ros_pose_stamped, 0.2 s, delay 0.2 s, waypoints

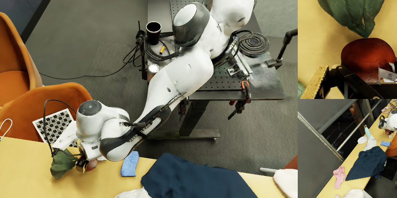R 592 -529 51, 34 -23 -91, -90 21 -39, 71. Camera 717 -258 899, -46 -2 -89, -3 100 -1
pose: {position: {x: 0.5920, y: -0.5289, z: 0.0505}, orientation: {x: -0.594, y: 0.776, z: -0.201, w: 0.066}}
gripper: {position: 0.0713}

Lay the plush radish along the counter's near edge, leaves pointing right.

pose: {position: {x: 0.5936, y: -0.5298, z: 0.0488}, orientation: {x: -0.595, y: 0.775, z: -0.202, w: 0.070}}
gripper: {position: 0.0324}
